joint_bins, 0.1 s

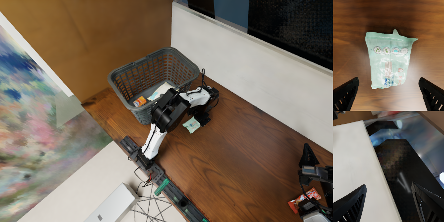R joints -14 92 48 79 -58 -47, 406 -195 365, 63 72 29, -4 -35 94, 72. L joints -5 115 84 -61 0 -1, 368 216 63, -2 1 -100, -9 -100 0, 92. Camera -44 64 819, 38 36 -85, 69 -72 0

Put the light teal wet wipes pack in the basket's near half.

128 128 128 128 128 128 191 128 131 121 138 128 128 246
